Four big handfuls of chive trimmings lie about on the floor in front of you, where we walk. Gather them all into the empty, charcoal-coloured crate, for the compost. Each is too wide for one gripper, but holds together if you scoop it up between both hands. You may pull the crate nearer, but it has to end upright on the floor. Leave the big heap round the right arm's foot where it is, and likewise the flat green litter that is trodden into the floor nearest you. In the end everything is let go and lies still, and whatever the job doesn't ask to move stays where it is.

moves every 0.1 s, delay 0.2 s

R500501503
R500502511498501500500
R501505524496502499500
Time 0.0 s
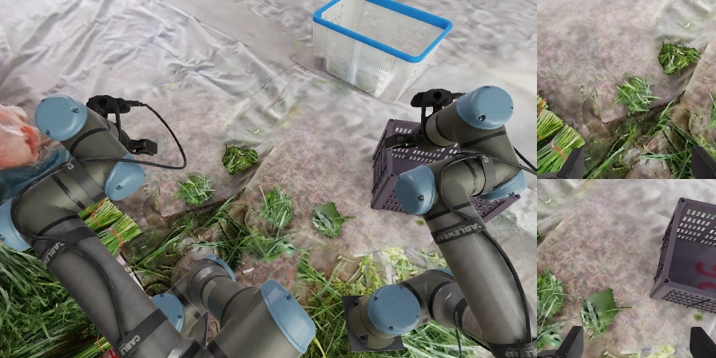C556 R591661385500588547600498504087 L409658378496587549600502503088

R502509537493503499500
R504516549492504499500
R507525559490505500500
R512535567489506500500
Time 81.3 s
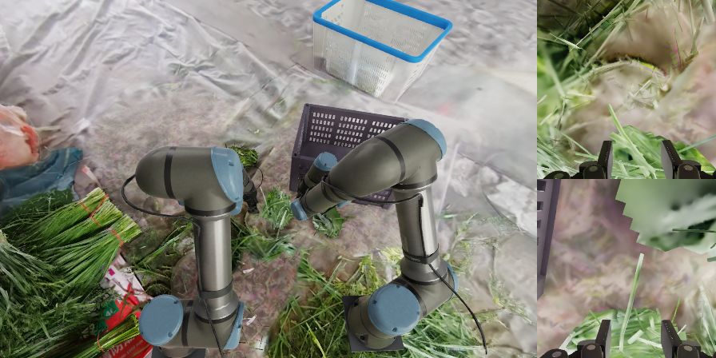C556 R530791412478597498509500400044 L485791408523597503491499600044

R501508504 L502508503
R501509503 L501509501
R500509502 L501509500
R500511500 L500511500
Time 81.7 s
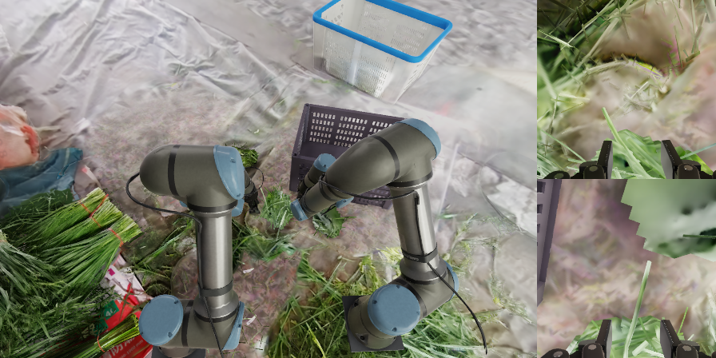C556 R530794413478597498509500400044 L485794409523597503491499600044

R500511500 L500511500
R500512500 L499511500
R500511501 L500510500
R500510501 L500510500
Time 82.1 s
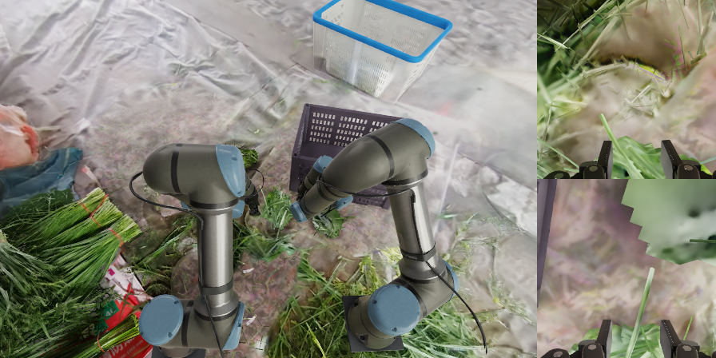C556 R530798413478597498509500400044 L486798409523597503491499600044

R500510501 L500510500
R500510500 L499511500
R500510501 L499511500
R500510501 L500511500
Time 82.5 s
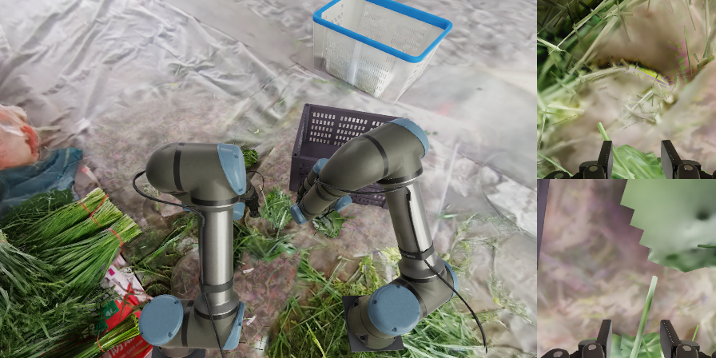C556 R530802413478597498509500400044 L486802409523597503491499600044

R500511501 L500510500
R499511500 L501510500
R497510500 L503510500
R494507500 L506507501
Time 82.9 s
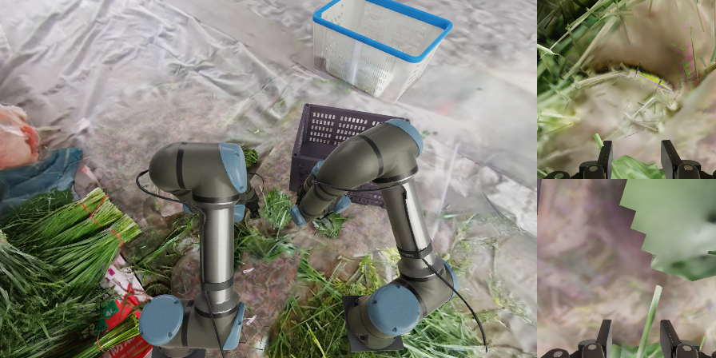C556 R530806413478597498509500400044 L486806409523597503491499600044

R491505500 L508504501
R492502500 L508502501
R493501500 L506501500
R495500500 L505500500
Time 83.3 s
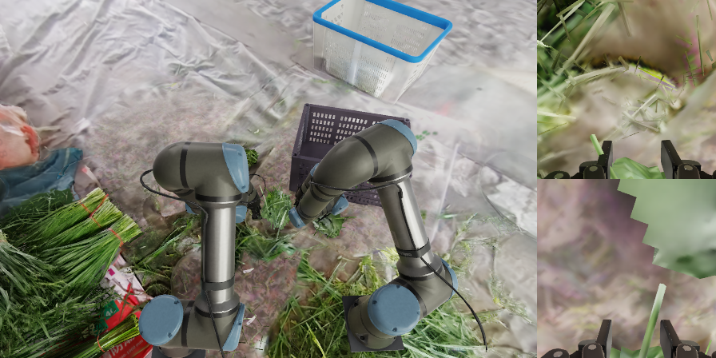C556 R527808413477597498509500400044 L488808409523597503491499600044

R495500500 L505500500
R495500500 L505500500
R495500500 L504500500
R495501501 L504500500
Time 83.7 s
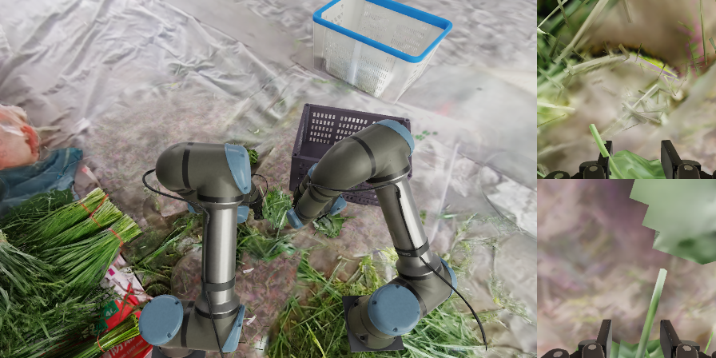C556 R526808413477597498509500400044 L490808410523597503491499600044

R495501501 L505500501
R494500500 L506501500
R493500500 L506500500
R494500500 L505500500
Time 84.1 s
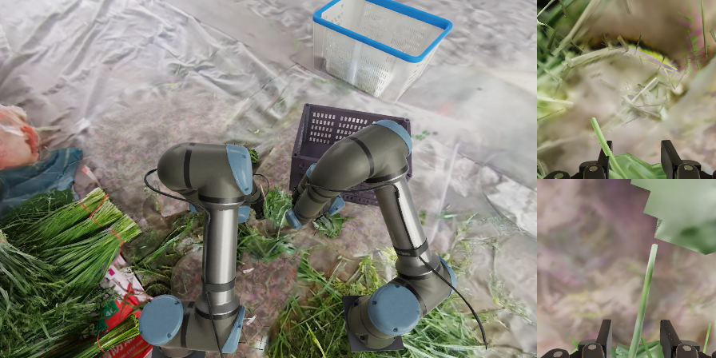C556 R524808413478597498509500400044 L492808410523597503491499600044

R494500501 L506500500
R493499500 L507500500
R500500500 L500500500
R500500500500500500500 L500500500500500500500
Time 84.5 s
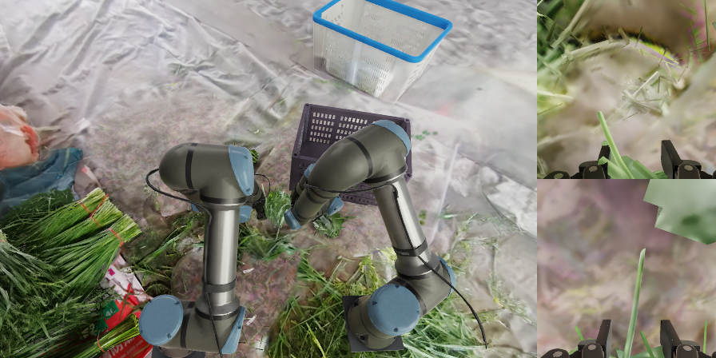C556 R523808413478598498508500400044 L493808410522598502490500600044

R501500500 L499500500
hold
R499498500 L501498499
R497496500 L503496499
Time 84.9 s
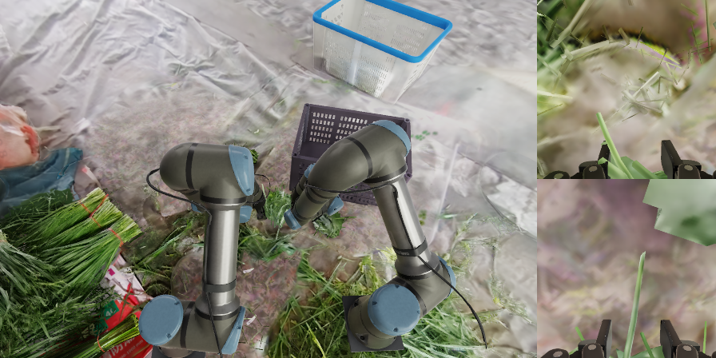C556 R523808413478598498508500400044 L492808410522598503490500600044

R497491500 L504491499
R496486501 L504486500
R496489501 L503489501
R496494501 L503494501
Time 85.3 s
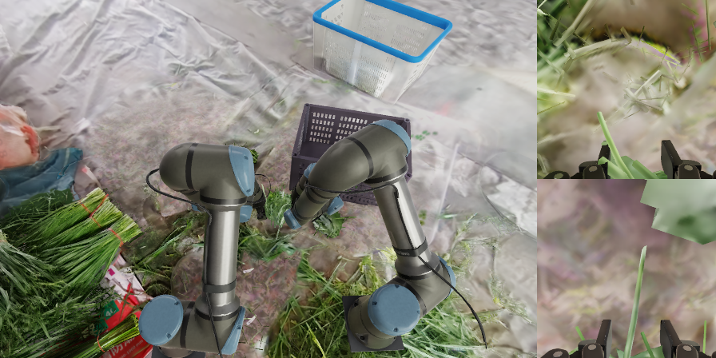C556 R524806413479598498508500400044 L493806410521598502490500600044

R496498500 L503498500
R496498500 L503498500
R496498500 L503498500
R496498500 L503498500
R496498500 L503498500
R496498500 L503498500
R496494501500498501500 L503494500
R496490501 L503490500
R496484500 L502484501
R496481500 L502481501
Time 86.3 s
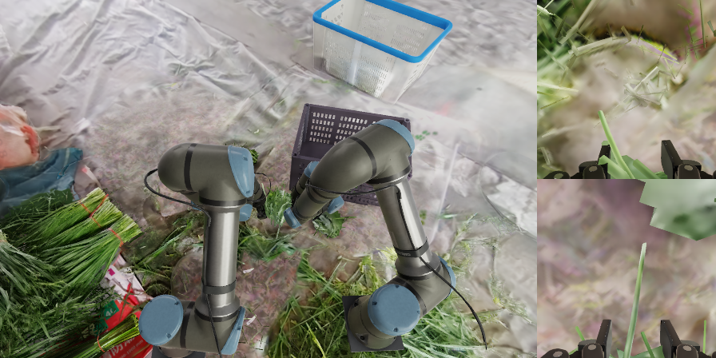C556 R523804413479598498509500400044 L493804409521598502490500600044

R499474499 L505474500
R502470498 L508469500500501499500
R513461495501502501500 L519460498500503499500
R522456492501504501500 L528455497501505499500
